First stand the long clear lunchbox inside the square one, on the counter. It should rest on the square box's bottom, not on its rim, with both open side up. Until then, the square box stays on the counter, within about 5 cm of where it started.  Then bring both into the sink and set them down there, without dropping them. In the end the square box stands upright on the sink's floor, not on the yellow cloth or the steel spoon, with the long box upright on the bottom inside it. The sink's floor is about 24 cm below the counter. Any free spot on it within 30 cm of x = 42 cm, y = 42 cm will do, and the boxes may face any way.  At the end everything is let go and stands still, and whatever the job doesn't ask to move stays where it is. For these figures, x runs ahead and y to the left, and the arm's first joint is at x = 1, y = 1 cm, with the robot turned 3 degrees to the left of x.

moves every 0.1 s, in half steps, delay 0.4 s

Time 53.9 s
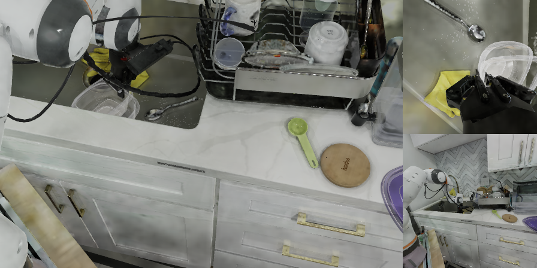C557 R443757450488597481442477422015e432613376

R494498499
hold
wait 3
R500498498498500500535
R500498498498500500535
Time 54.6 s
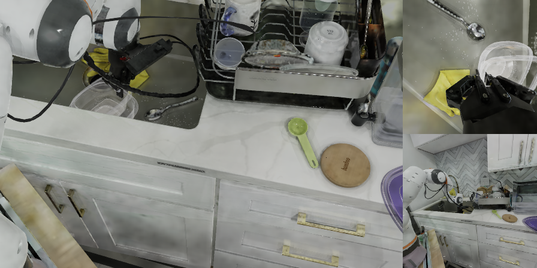C557 R442756450487597481442477422015e432613376

R500498498498500500534
R500498498498500500525
R502482500498500500516
R504466504498500500506
R509434509
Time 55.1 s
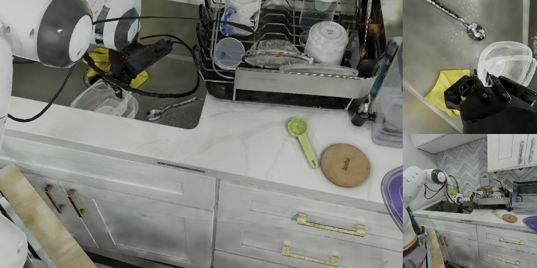C557 R442756450487597481442477422029e433613376

R513404513
R511382511
R509370507
R504378500
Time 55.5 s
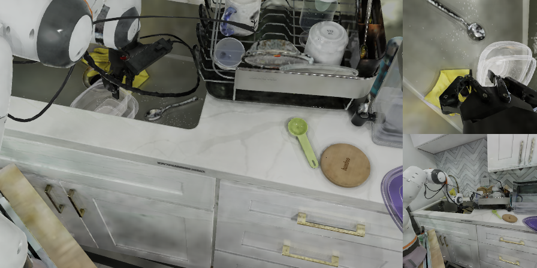C557 R442755451487597481442477422050e432612375

R501392494
R499416492
R499436490
R499462488
